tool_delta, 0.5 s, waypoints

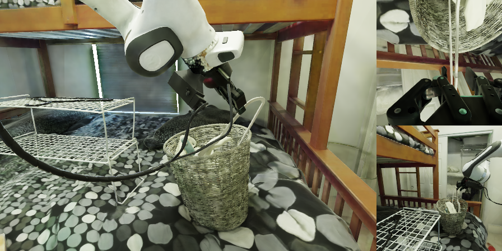R 131 139 602, 52 74 44, -39 -25 88, 36. Camera 524, 0 30 95, 100 1 0

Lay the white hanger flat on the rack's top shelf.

R499505541500500499499
